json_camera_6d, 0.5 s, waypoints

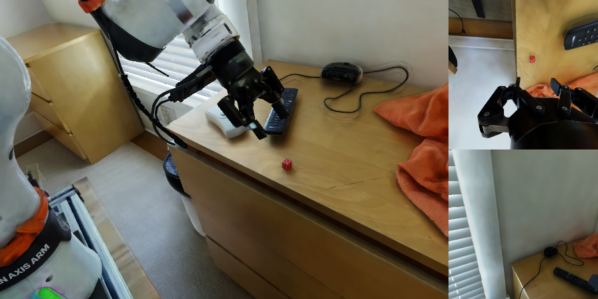R 95 -46 578, 59 80 11, 66 -56 51, 71. Camera 435, -17 -77 -62
{"arm": {"position": [0.095, -0.046, 0.578], "rotation": [-0.470, 0.227, 0.853, 0.657, -0.555, 0.510], "gripper": 0.071}}

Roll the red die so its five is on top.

{"arm": {"position": [0.094, -0.048, 0.575], "rotation": [-0.475, 0.223, 0.851, 0.656, -0.555, 0.512], "gripper": 0.070}}
